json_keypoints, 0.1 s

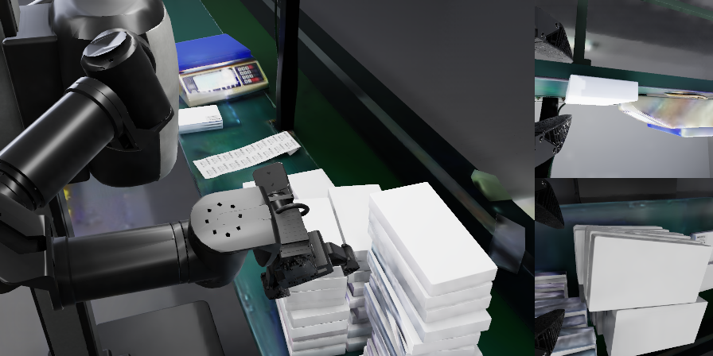R 248 -386 227, 38 39 -84, 93 -17 34, 92. L 92 557 24, 89 43 -15, 14 6 99, 63. Camera -41 -1039 926, 25 79 -57, 95 -30 0
{"right": {"points": [202.5, -433.6, 327.2, 195.9, -376.9, 207.6, 299.8, -396.0, 245.5]}, "left": {"points": [-14.7, 506.3, 41.4, 98.1, 559.7, 64.7, 86.7, 554.9, -17.7]}}

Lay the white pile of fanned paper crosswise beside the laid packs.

{"right": {"points": [202.6, -433.4, 327.3, 196.1, -376.7, 207.7, 299.9, -395.7, 245.7]}, "left": {"points": [-2.5, 508.2, 29.4, 107.7, 563.9, 57.9, 100.2, 560.7, -23.3]}}
